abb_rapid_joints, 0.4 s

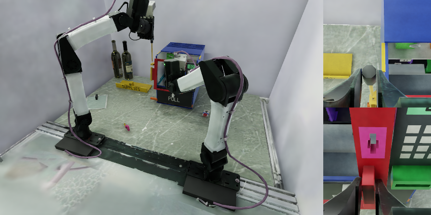R joints 47 92 53 26 45 9, 384 -59 210, 99 3 -16, 3 -100 0, 10. L joints -38 94 110 -36 -37 -12, 416 115 410, 96 3 -28, 3 -100 -1, 13. Camera -447 -266 627, 77 29 -58, 35 -94 0
T_ROB_R: MoveAbsJ [47.3,92.0,53.1,26.1,44.7,8.8], vmax, fine, tool0;
T_ROB_R: g_MoveTo 10.0;
T_ROB_L: MoveAbsJ [-38.1,94.2,109.8,-36.1,-37.2,-11.9], vmax, fine, tool0;
T_ROB_L: g_MoveTo 12.6;

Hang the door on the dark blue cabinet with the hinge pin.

T_ROB_R: MoveAbsJ [47.2,91.5,54.2,26.0,44.8,7.7], vmax, fine, tool0;
T_ROB_R: g_MoveTo 0.0;
T_ROB_L: g_MoveTo 0.0;
